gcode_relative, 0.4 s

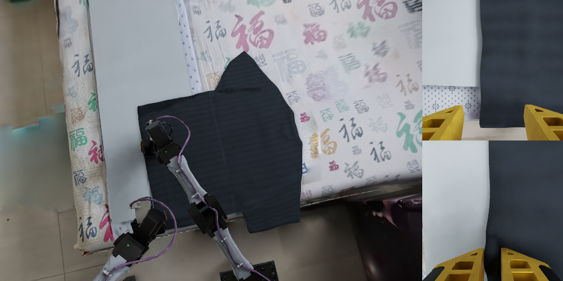R 572 19 31, 31 57 -76, 0 -80 -60, 9. L 288 19 104, 36 -11 -93, 5 -99 14, 44. Camera 285 -187 1200, 21 -5 -98, -20 -98 1

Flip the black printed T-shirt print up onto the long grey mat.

T1 G91 G1 X2.0 Y-0.4 Z-1.0 A0.7 B0.4 C-0.4 S0.0
T2 G91 G1 X0.9 Y0.6 Z0.5 A0.2 B-0.1 C-0.3 S45.4
